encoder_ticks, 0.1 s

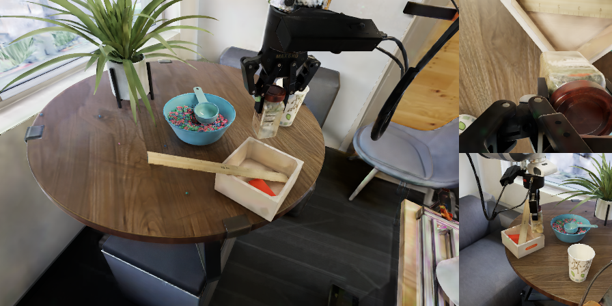R joints -24 -1 37 -110 -3 110 55, 548 117 161, 2 -4 -100, 67 74 -2, 44. Camera 423 523 399, 33 -67 -66, -85 -51 10
1780,2040,2466,795,2010,3303,2678,44

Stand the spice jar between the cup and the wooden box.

1761,2058,2438,815,2035,3287,2602,4
